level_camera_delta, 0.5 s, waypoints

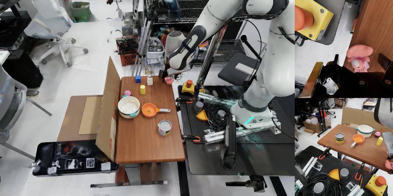R 147 803 800, 1 100 1, -94 1 -34, 88. Camera 824, 0 78 63, 100 0 0

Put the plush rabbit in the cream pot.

R499498499499498500500
